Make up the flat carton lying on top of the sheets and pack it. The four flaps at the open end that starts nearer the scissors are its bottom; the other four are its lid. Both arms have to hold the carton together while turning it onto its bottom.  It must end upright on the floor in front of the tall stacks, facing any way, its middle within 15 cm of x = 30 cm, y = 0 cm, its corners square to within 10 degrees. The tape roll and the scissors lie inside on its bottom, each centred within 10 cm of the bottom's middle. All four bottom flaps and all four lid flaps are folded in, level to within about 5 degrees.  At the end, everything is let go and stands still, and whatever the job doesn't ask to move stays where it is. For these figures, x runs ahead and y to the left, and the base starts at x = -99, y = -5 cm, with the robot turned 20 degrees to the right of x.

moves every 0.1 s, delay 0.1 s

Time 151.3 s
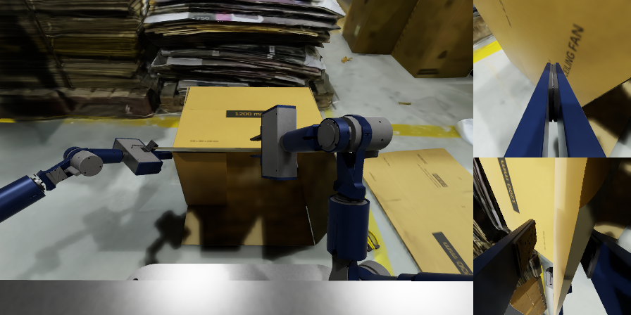C549 R515614361467572561500564423038e553614272 L440659393555561557572500430000e367605284 E500548

R534490491500489513500
R543487489500487516500
R550488491500489515500
R553489492500491513500
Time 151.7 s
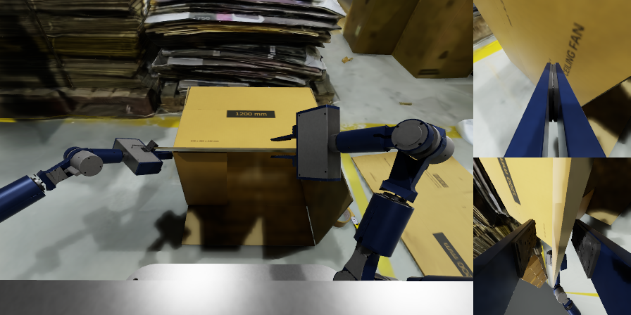C549 R530611357446565553500563423038e559617275 L440659393555561557572500430000e367605284 E500548

R558493495500493509500
R562496498500495507500
R564498499500497505500
R565499499500497503500
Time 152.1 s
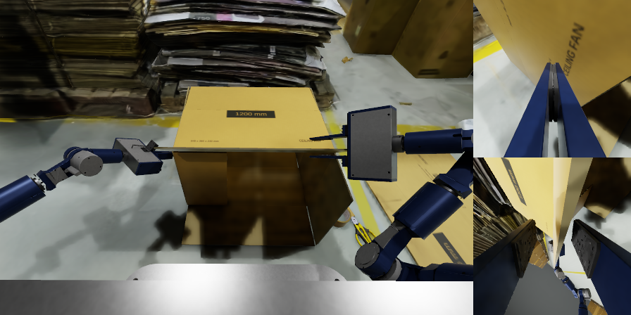C549 R555608355433557548499564423038e574617285 L440659393555561557572500430000e367605284 E500548

R566499500500497503500
R566499500500498503500
R562501500501497502461
R556502500503495500461
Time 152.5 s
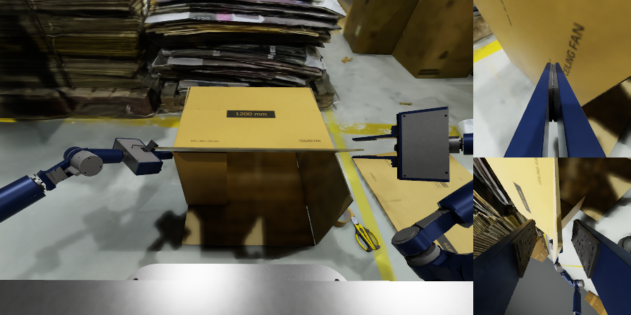C549 R586608355427553544500564423015e597615291 L440659393555561557572500430000e367605284 E500548

R537508501509491491485
R519513501515487482500e532506484
R512516501518485479500e528508481
R512518502519484478500
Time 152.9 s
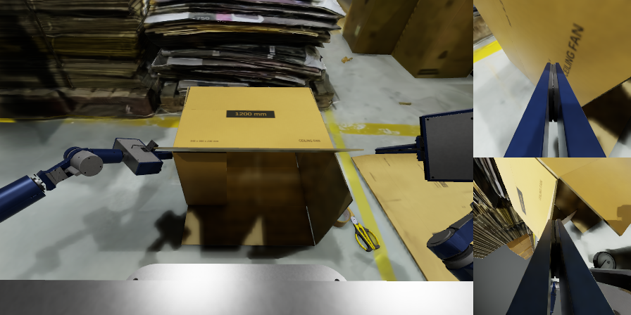C549 R597612355431559543528576441000e612615288 L440659393555561557572500430000e367605284 E500548

R511518502518484477500
R512518502519484477500
R512518502519484478500
R511518502519484478500
